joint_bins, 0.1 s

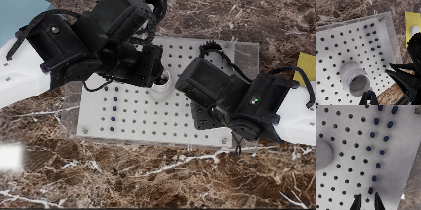R joints 62 101 68 -39 12 47, 232 -91 70, 34 16 -93, 18 -98 -10, 17. L joints -51 108 89 -40 12 -36, 271 6 144, 14 -53 -84, -36 -82 45, 6. Camera 0 -4 875, 27 1 -96, 0 -100 -1

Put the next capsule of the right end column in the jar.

128 128 128 129 129 128 47 128 129 128 128 128 128 3
